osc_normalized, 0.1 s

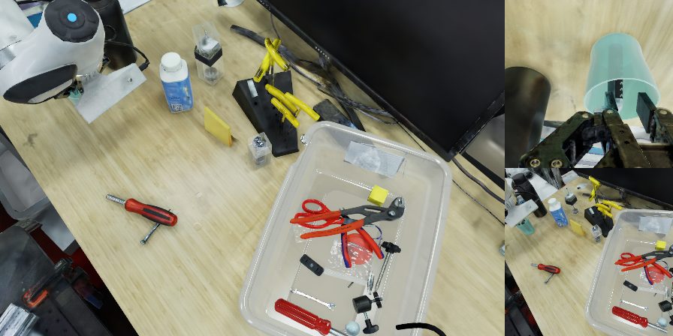R 462 382 91, 2 50 -87, -100 2 -1, 27. Camera 309 -282 813, 33 32 -89, 69 -72 0

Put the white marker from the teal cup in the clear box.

[0.001, 0.007, -0.013, 0.000, 0.000, 0.000, 0.38]
